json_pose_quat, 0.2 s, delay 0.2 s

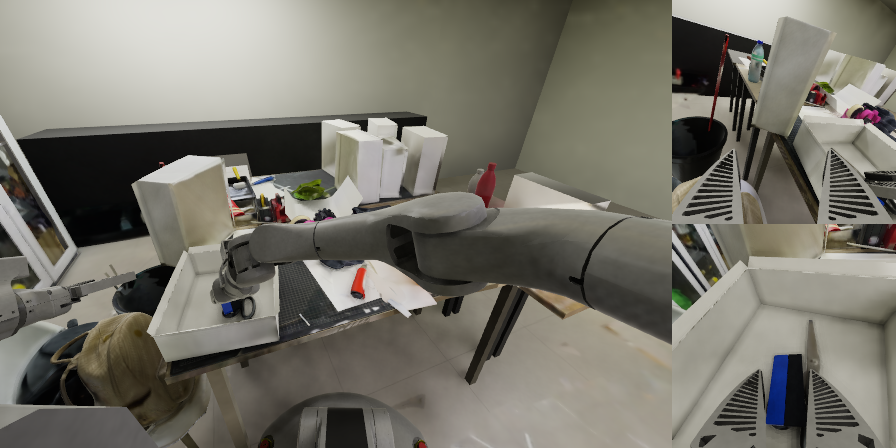R 317 325 39, 48 44 -76, 55 -83 -13, 59. L 262 574 142, 90 -18 -40, -7 -96 28, 113. Base. Camera -235 23 590, 87 1 -50, 1 -100 0
{"right": {"position": [0.317, 0.325, 0.039], "rotation": [0.158, -0.905, -0.247, -0.309], "gripper": 0.059}, "left": {"position": [0.262, 0.574, 0.142], "rotation": [0.137, 0.836, 0.043, 0.529], "gripper": 0.113}, "base": [0.000, 0.000, 0.000]}

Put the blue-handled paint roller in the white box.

{"right": {"position": [0.316, 0.327, 0.061], "rotation": [0.162, -0.904, -0.243, -0.311], "gripper": 0.060}, "left": {"rotation": [0.138, 0.836, 0.043, 0.529], "gripper": 0.114}}
